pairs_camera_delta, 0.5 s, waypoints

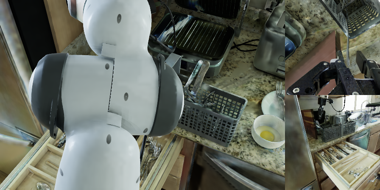R -80 -212 1050, -7 47 88, -93 29 -23, 29. Camera 871, 0 -68 -74

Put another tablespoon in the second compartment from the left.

position x=-10 y=-5 z=+2 rotation rx=-0.4 ry=-2.4 rz=+1.7 grip=-1
